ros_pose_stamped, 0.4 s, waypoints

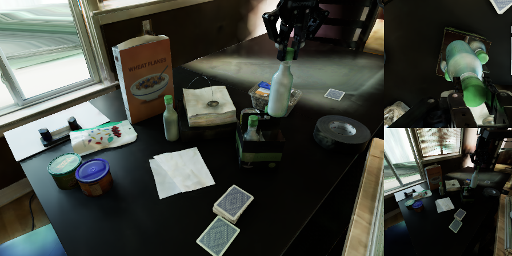R 353 -40 341, 0 0 -100, 65 76 0, 26. Camera 198 505 534, 50 -63 -59, -80 -60 -3
pose: {position: {x: 0.3528, y: -0.0401, z: 0.3407}, orientation: {x: -0.347, y: -0.938, z: -0.002, w: 0.000}}
gripper: {position: 0.0261}

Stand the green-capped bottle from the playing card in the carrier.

pose: {position: {x: 0.3568, y: -0.0436, z: 0.2185}, orientation: {x: -0.347, y: -0.938, z: -0.002, w: 0.000}}
gripper: {position: 0.0001}
